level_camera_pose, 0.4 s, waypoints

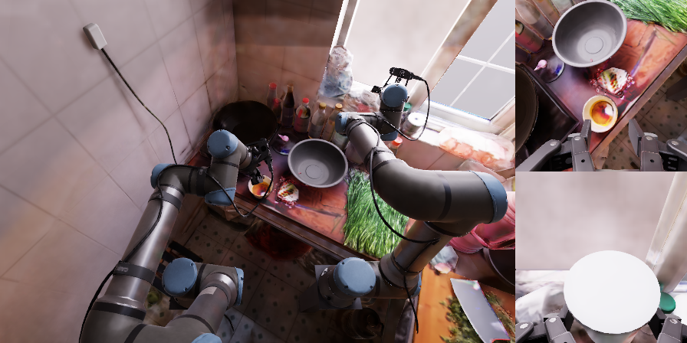R 576 727 878, 41 56 72, 87 -1 -49, 79. L 13 782 505, 36 89 29, 26 20 -94, 49. Camera 1809, 1 84 54, 100 -1 0
R644682470541556572587499451079 L503696376536589529526520406049

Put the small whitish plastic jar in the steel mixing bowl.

R644679469541556572587499451038 L503696376536589529526520406048
